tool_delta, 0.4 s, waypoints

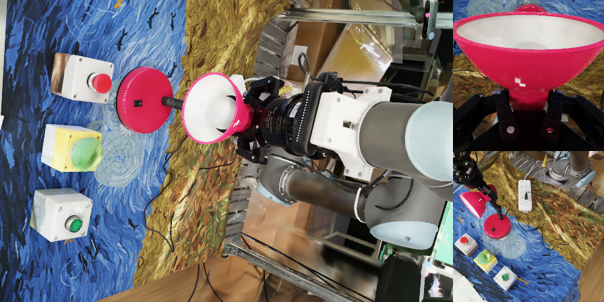R 527 385 -219, 32 93 -20, 40 6 91, 51. Camera 623, 73 56 -40, 61 -79 0

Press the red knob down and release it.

R501501499499500500531
